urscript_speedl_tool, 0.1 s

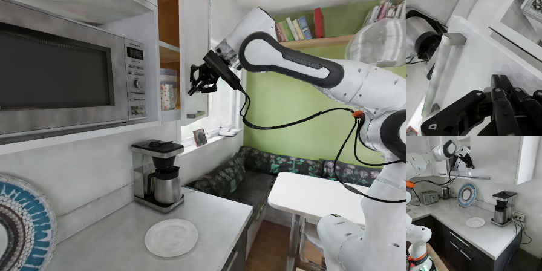R -44 -12 765, -65 66 38, -75 -64 -18, 1. Camera 613, 0 20 98, 100 -1 0

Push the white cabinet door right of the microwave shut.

speedl(in_tool([-0.007, 0.072, 0.076, -0.08, -0.15, -0.15]), a=5)
rq_move(251)
